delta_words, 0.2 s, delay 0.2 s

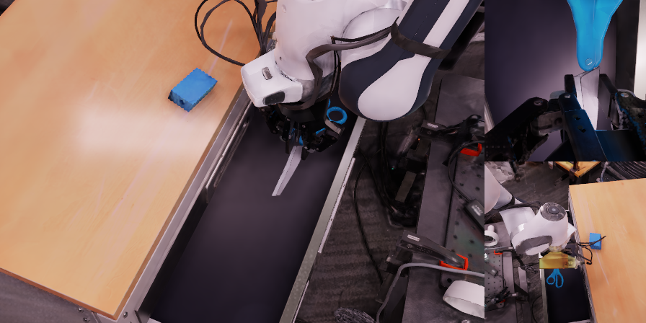R 91 788 561, 1 100 0, 89 -1 -46, 21. Camera 713, 0 83 56, 100 0 0

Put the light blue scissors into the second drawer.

R left 14 down 85 near 3 tipaway 0 close 21
